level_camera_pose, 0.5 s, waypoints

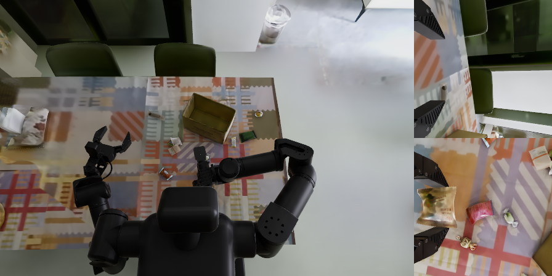R 17 1160 191, 1 100 -1, 98 0 21, 75. L -401 1086 445, 23 27 93, 97 2 -24, 108. Camera 1237, 1 94 34, 100 -1 0
R504790298501600499598500521075 L400771361523527593597502476108

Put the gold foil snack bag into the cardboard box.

R508769323501599512589494545070
